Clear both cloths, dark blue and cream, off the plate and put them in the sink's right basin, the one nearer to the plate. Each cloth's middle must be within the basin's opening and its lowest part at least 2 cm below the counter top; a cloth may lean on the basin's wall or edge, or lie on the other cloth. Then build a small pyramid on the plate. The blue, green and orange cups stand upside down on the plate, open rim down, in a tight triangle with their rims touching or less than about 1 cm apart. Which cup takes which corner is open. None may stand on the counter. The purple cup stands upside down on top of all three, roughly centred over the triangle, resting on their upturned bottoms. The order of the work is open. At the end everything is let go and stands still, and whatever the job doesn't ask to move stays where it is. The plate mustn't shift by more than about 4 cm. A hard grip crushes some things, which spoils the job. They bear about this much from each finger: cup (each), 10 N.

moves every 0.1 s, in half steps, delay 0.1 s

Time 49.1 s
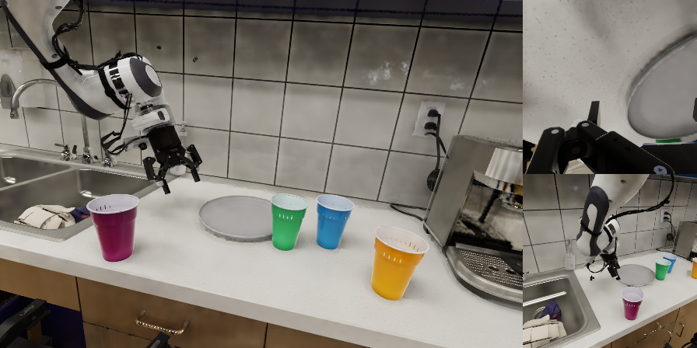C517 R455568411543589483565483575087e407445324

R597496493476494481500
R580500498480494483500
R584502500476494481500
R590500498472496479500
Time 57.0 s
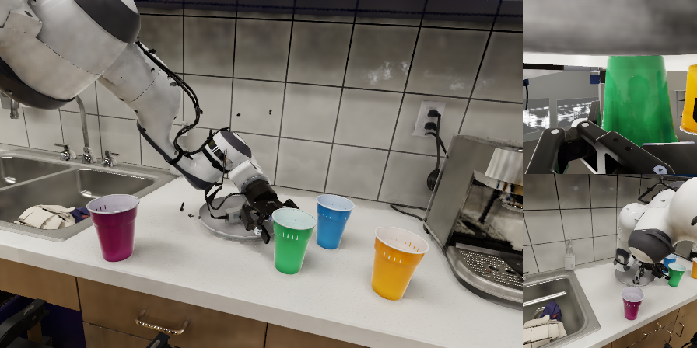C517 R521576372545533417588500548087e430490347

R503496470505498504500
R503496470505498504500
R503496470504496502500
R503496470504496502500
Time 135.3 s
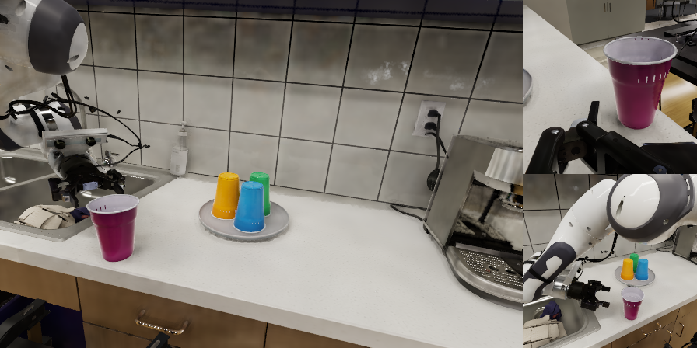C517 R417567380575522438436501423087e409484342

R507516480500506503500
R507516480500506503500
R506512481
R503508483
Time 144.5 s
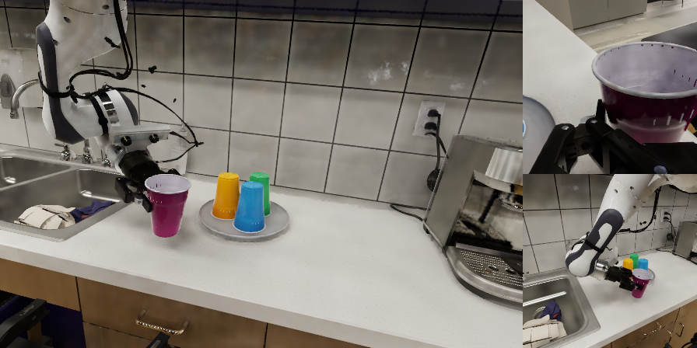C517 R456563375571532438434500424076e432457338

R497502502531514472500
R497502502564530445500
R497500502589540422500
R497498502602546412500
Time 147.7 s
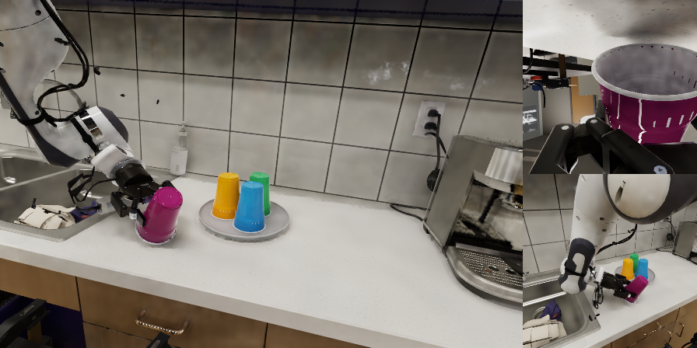C517 R451573378572535439565498576076e403466335

R506512498492500499500
R506510498492500499500
R503510498493502498500
R503506498
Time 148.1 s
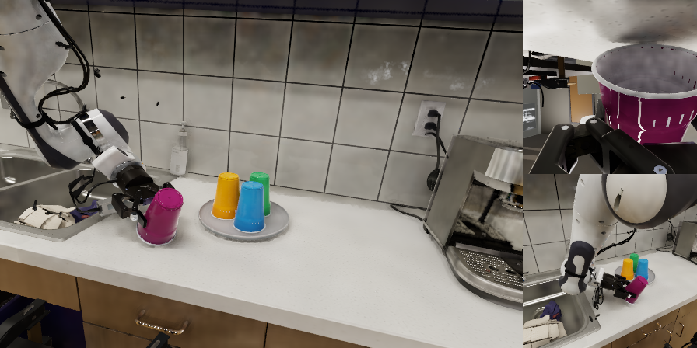C517 R451574379572534439565499576076e403468335

R502504499
R502504499
hold
hold
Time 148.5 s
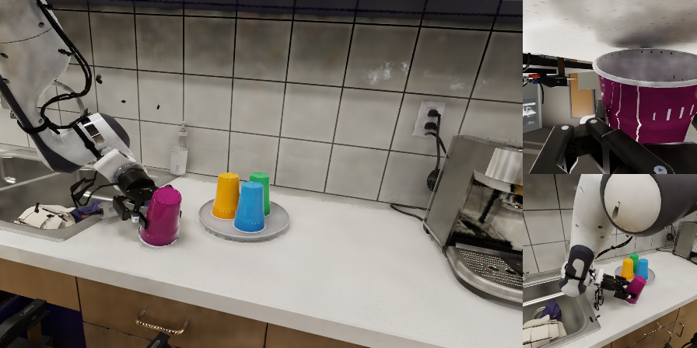C517 R452575378572532438565500576076e402470336

R496498498
R496496498
R496496498
R496496498
R498496497
R498496497
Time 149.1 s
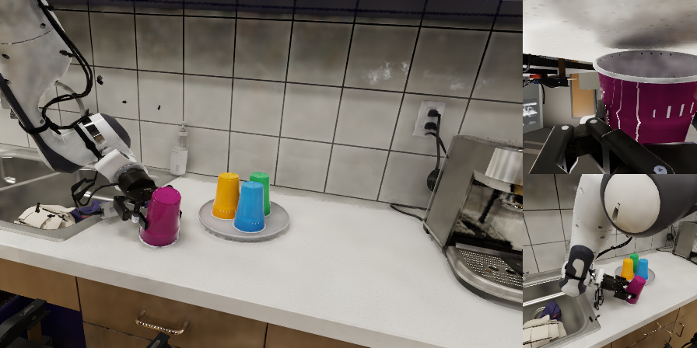C517 R452575378572532438566500575076e403470336

R499496498
R494502502505500506511
R492504506510500510511
R489508508513500515508
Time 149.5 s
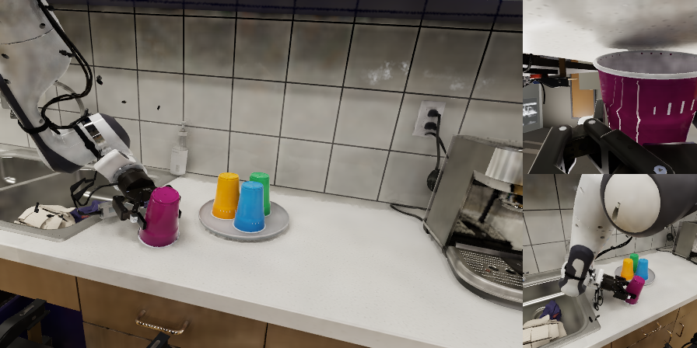C517 R451575379571532438566500575083e403470336

R490514510516500518500
R490516507516500518500
R490518503516498518500e497460482
R493516498513498515500e491468482
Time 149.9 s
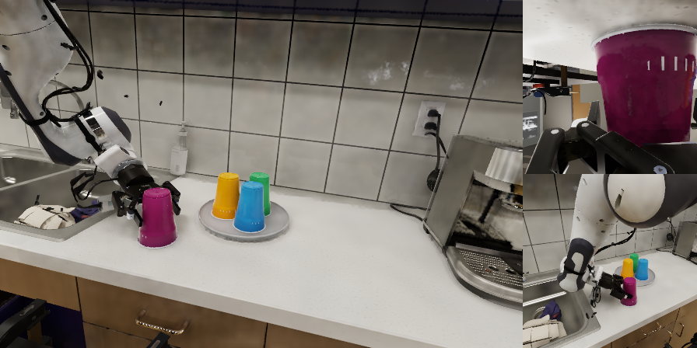C517 R449576381569540440566500575087e404467336

R498510494509498508500
R504504492506498505500
R507504492504496502500
R507504492
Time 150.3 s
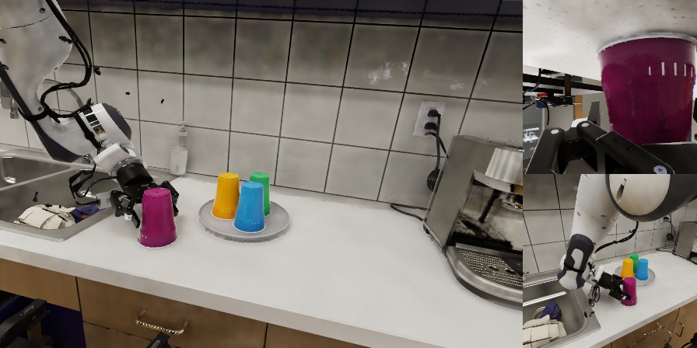C517 R448578382566545440567500575087e404465335

R507502492
R505500494
R504498495
hold
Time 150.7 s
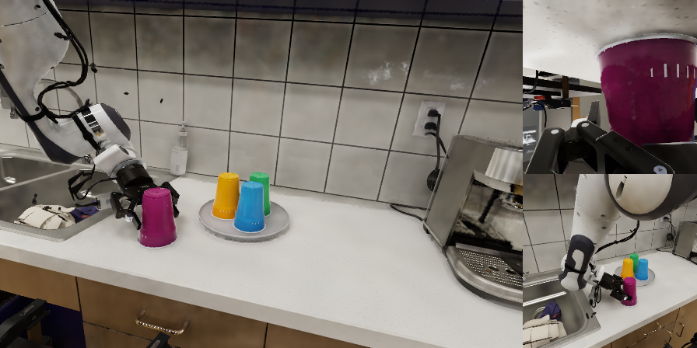C517 R449578381567546442565500576087e403464334

hold
hold
hold
hold
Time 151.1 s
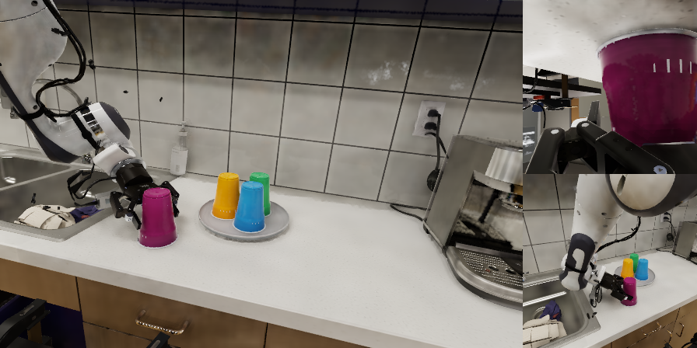C517 R449578380567547443565500576087e403463333

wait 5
R497504502500500500489
R496504505500500500489
R496506505500500500492
R498510504
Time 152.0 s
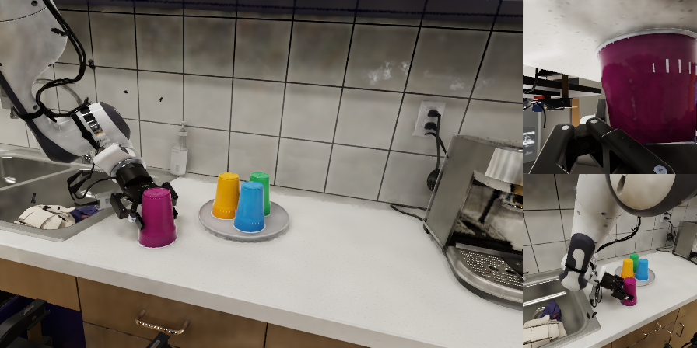C517 R449578380567547442565500576076e403463333

R498516504
R498522504
R498526504e486526505
R498528504e485530506
R499524506
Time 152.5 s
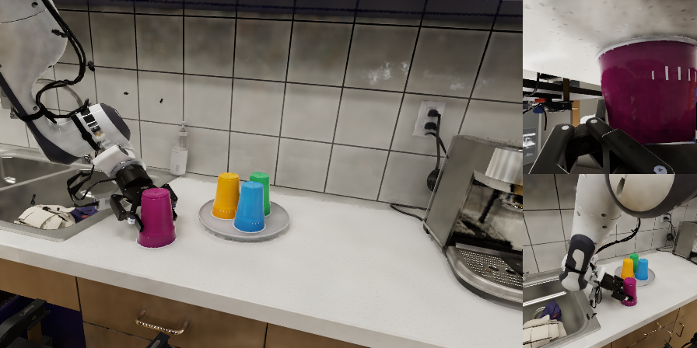C517 R448579380567547442565500576076e402464333

R500522507
R500522507
R500520507
R500520507
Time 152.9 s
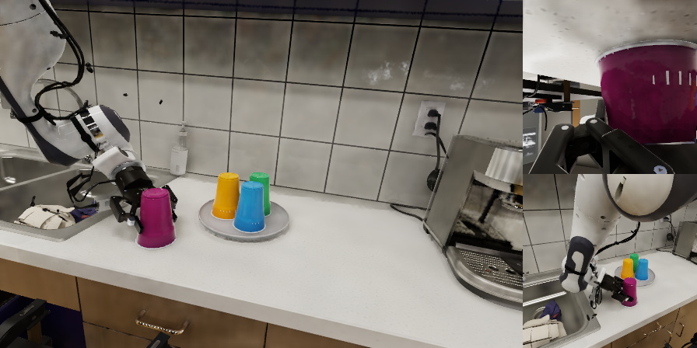C517 R448580380567547442566500576076e402464333

R500520507
R500496507
R500470507
R500440507
R500412507
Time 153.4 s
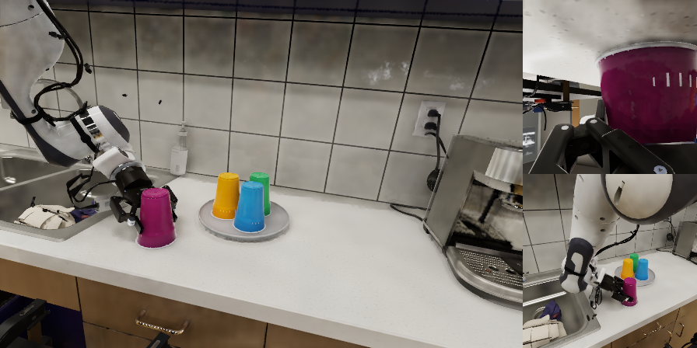C517 R449579380567547443565500576076e401464333

R497418502
R496432495e499460478
R499452488
R503466483
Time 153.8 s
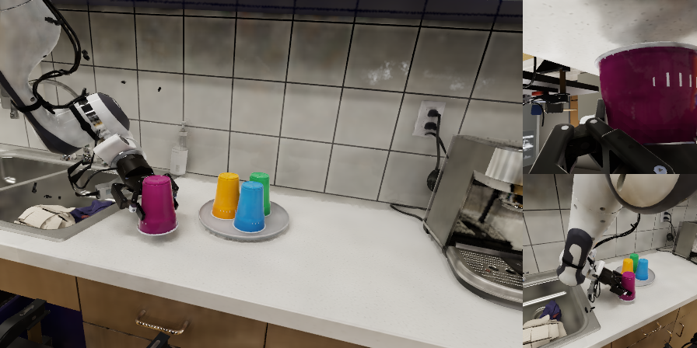C517 R448573383567548444565499576076e401461331

R502474479
R500474480
R501476484
R500480490
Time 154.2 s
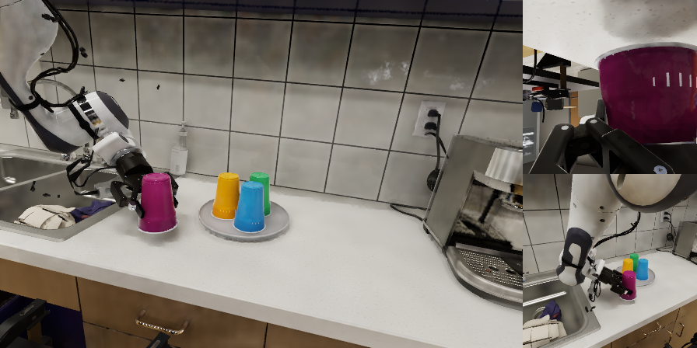C517 R449571382567547443565500576076e400461331

R499486496
R502492499
hold
hold
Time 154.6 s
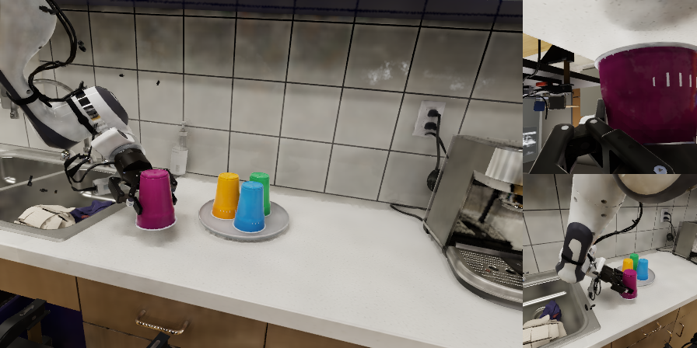C517 R448568381566547442566500575076e401459330

R502502503
R502502503
R504502505
R501502504
R501504504
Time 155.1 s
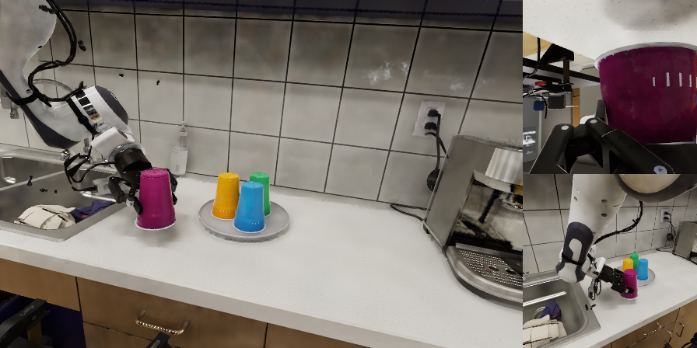C517 R448568381567547442565500576076e401458330

R500504503
R500504503
R500504503
R519468519500496500500
R535432534500492500500
R556410556501490502500
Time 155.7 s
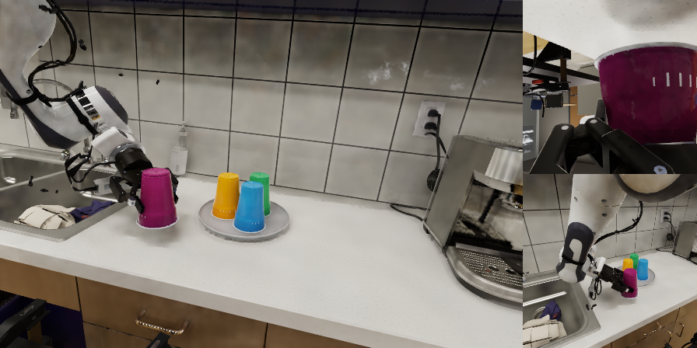C517 R450567382569546443564500577076e401458329

R568398569501492504500
R571410569501494504500
R570426565501496504500
R566442559500496503500
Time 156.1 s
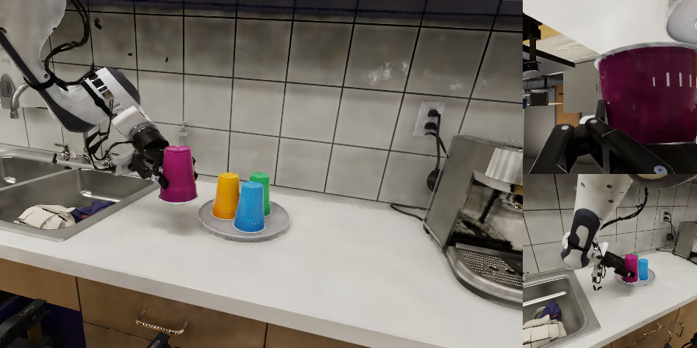C517 R459555390572546448559499580076e404455329

R563454558
R562458561498496501500
R562462564
R567468567497496500500
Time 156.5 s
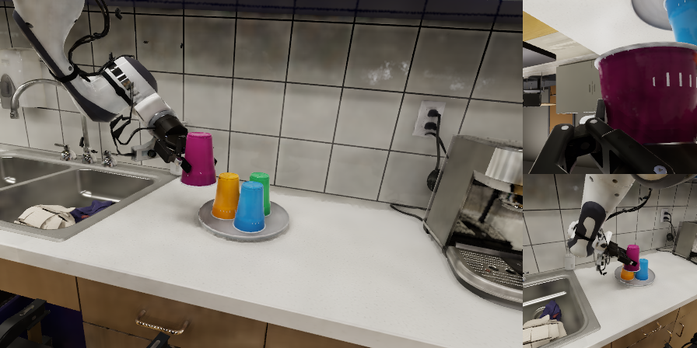C517 R470547399573547450557499582076e409454331

R571474569497494500500
R574478570497494500500
R577488570499494498500
R575496571499492498500
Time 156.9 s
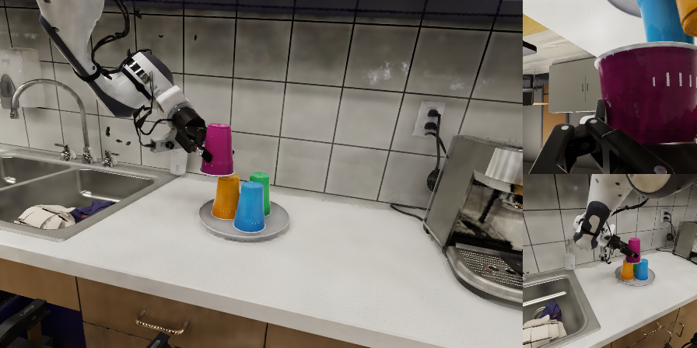C517 R479542406573547451555500583076e412456334

R571504569499492498500
R556508558500492500500
R548516552500494500500
R540520545
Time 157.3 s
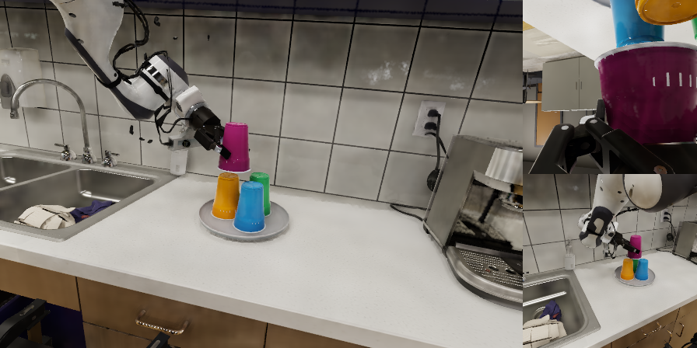C517 R490541413575547453553501585076e417461338

R534518539
R529522536
R525524531
R521524529
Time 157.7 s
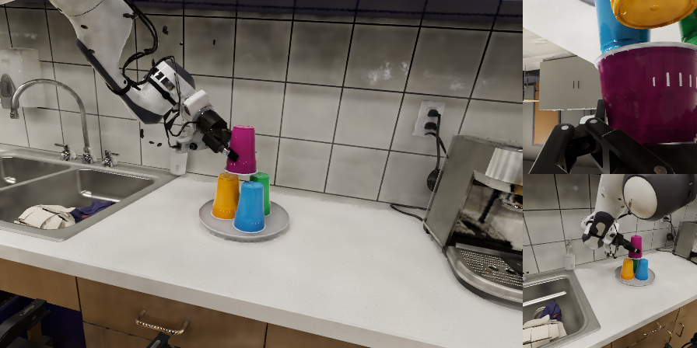C517 R494543415575546453553501585076e419465340

R518524524
R517524523
R515526521
R513524521
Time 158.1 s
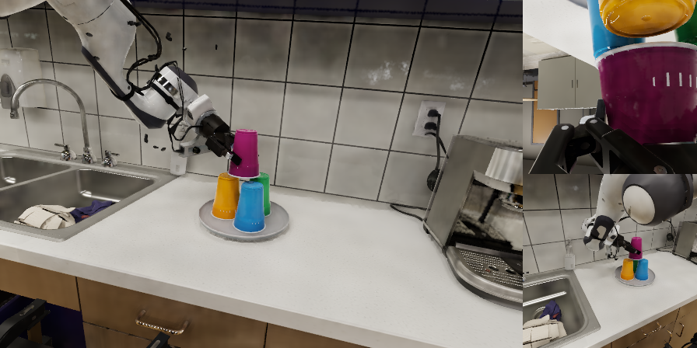C517 R496546416576545453552501585076e420467341

R510520520
R507516520
R506512518
R506510518
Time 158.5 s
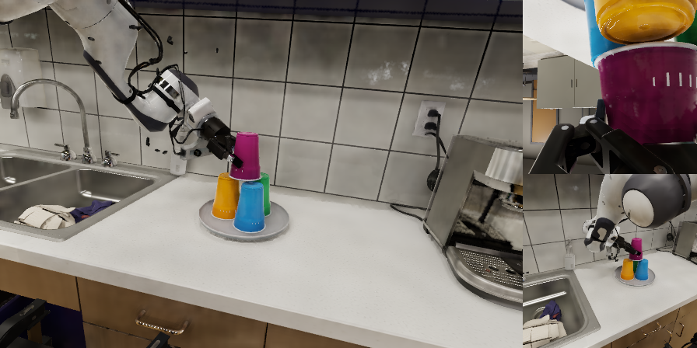C517 R497547416576545453552501585076e420469341

R503510515
R503508510
R499508506
R498504501
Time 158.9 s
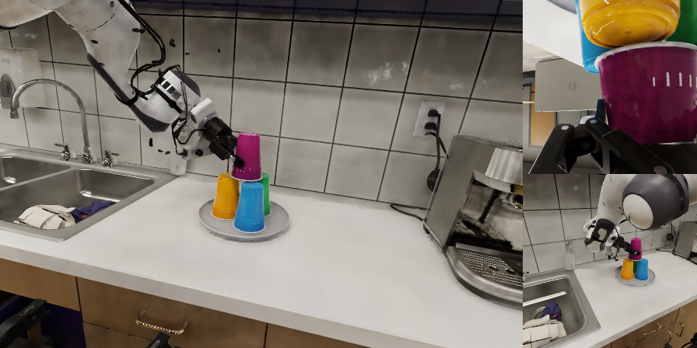C517 R498548419576546454551500586076e421470342

hold
hold
hold
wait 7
R499498498500500500511
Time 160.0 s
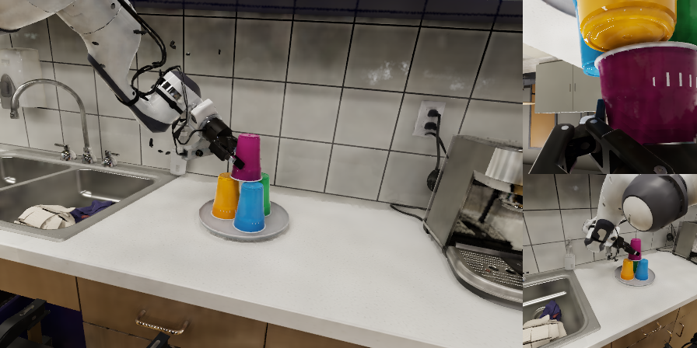C517 R498548419576547454551500586076e421471342

R499498498500500500511
R499498498500500500508
hold
hold
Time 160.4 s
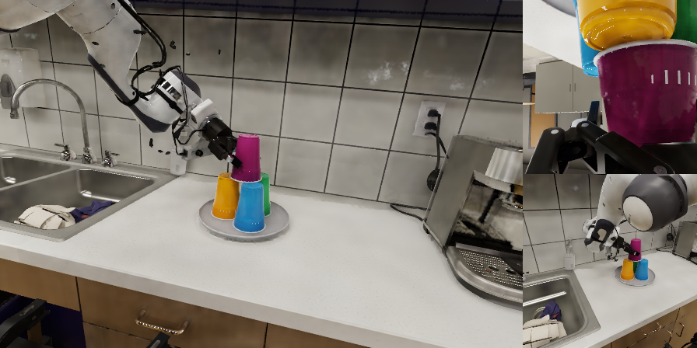C517 R498548419576547454551500586087e421471342

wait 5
R491490502
R483484507
R472472513
R466464518
R458444521
R453430524
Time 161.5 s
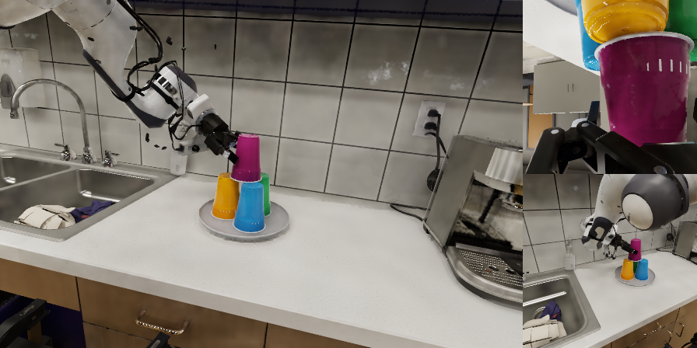C517 R495546421576547455551500586087e420470342

R450422527
R448418531
R445422533
R441428538
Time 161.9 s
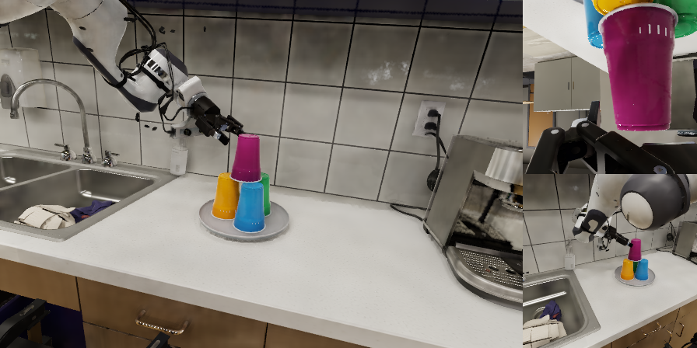C517 R488535424576547455550500586087e419469341

R458456531
R477486522
R496508515
R506516508
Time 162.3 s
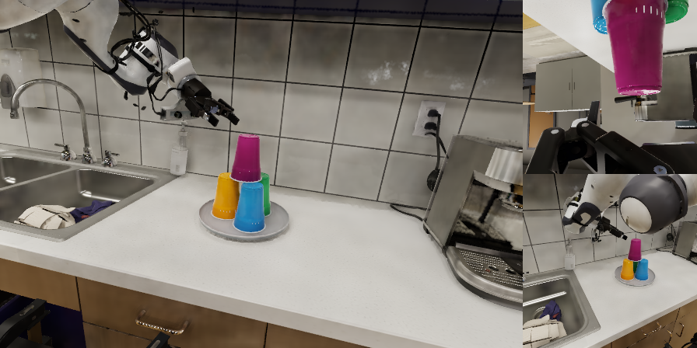C517 R479524428575549456550500586087e419471342

R509514506
R506510505
R503504508
R497498512
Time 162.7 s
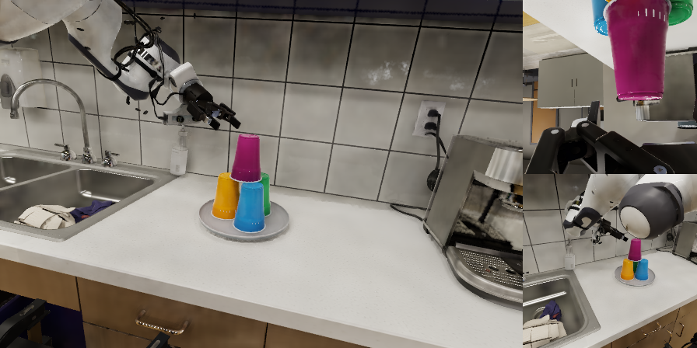C517 R481526427575547454552502586087e420474343

R492492513
R490490510
R495492506
R498496501
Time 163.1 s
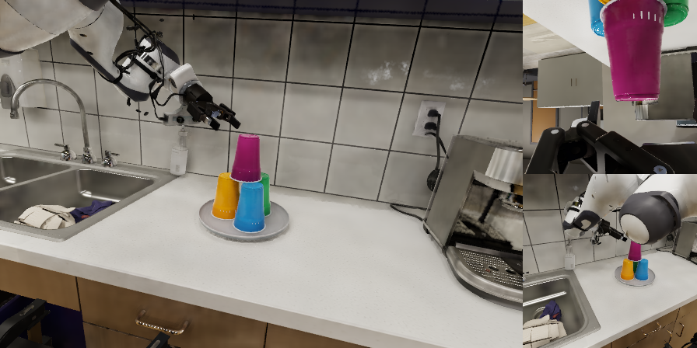C517 R480526429576547454552501586087e421477344

hold
R503502498
R502502496
hold
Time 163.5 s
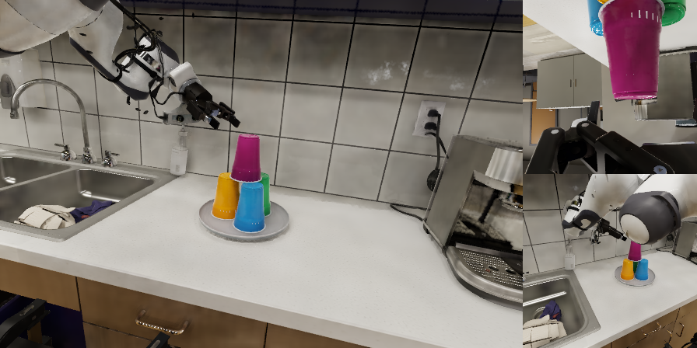C517 R480526429576547454551500586087e421477344

hold
hold
hold
hold
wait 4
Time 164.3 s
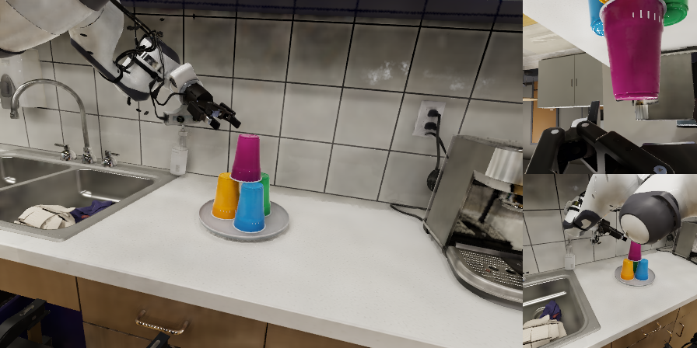C517 R480526429576547454552501586087e421477344

hold
hold
hold
hold
hold
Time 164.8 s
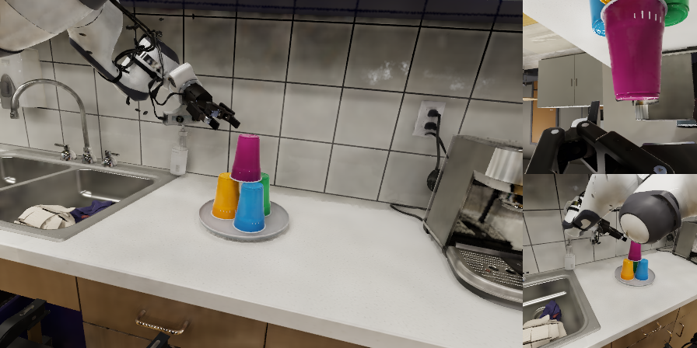C517 R480526429576547454552501586087e420477344

done
